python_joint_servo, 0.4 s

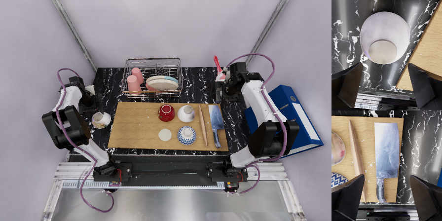R joints 1 90 82 -59 1 0, 336 -299 182, 40 0 -91, 1 -100 1, 77. L joints 23 100 77 -54 2 10, 306 436 103, 22 6 -97, 22 -98 -1, 77. Camera -121 11 854, 51 1 -86, 0 -100 -1
right.servo_j([0.020, 1.573, 1.431, -1.025, 0.011, 0.007])
right.gripper.move(0.077)
left.servo_j([0.396, 1.738, 1.339, -0.950, 0.036, 0.176])
left.gripper.move(0.077)

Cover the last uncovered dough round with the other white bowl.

left.servo_j([0.410, 1.753, 1.376, -0.963, 0.045, 0.191])
